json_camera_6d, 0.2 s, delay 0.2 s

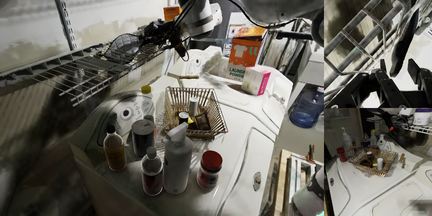R -87 -312 855, -91 17 38, -42 -24 -88, 35. Camera 593, 0 -81 -59
{"arm": {"position": [-0.087, -0.312, 0.855], "rotation": [0.057, 0.955, -0.290, -0.416, -0.242, -0.877], "gripper": 0.035}}

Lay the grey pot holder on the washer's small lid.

{"arm": {"position": [-0.096, -0.311, 0.858], "rotation": [0.059, 0.957, -0.283, -0.419, -0.233, -0.878], "gripper": 0.035}}
